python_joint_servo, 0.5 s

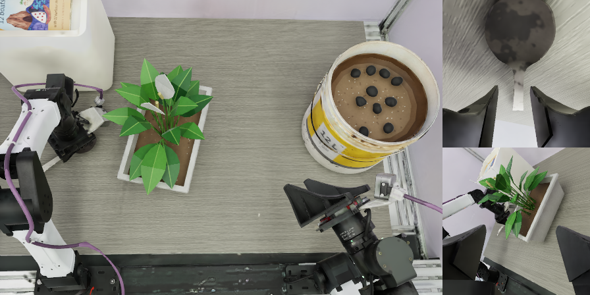R joints 22 15 40 -27 -6 48, 169 -188 319, 88 47 -3, 30 -60 -74, 89. L joints 4 113 78 -58 -5 56, 325 372 34, -5 8 -100, -79 -62 0, 36. Camera 3 0 1054, 31 -4 -95, -1 -100 4
right.servo_j([0.379, 0.260, 0.705, -0.474, -0.111, 0.837])
right.gripper.move(0.089)
left.servo_j([0.073, 1.966, 1.363, -1.010, -0.079, 0.972])
left.gripper.move(0.036)

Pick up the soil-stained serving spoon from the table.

left.servo_j([0.072, 1.975, 1.332, -0.974, -0.069, 0.964])
